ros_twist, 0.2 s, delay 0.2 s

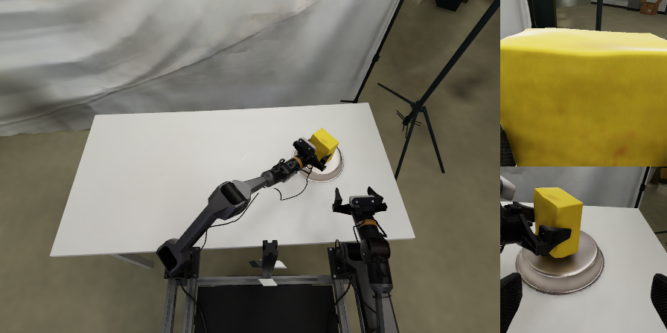R 188 -310 211, 93 -5 -35, -3 -100 7, 99. L 420 -255 118, 59 -78 -22, -79 -61 4, 88. Camera -148 36 1037, 47 0 -88, -3 -100 -2

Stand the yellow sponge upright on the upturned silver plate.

right_twist: {linear: {x: 0.000, y: 0.000, z: 0.000}, angular: {x: 0.00, y: 0.00, z: 0.00}}
right_gripper: {position: 0.100}
left_twist: {linear: {x: 0.000, y: 0.000, z: -0.048}, angular: {x: 0.00, y: 0.00, z: 0.00}}
left_gripper: {position: 0.047}
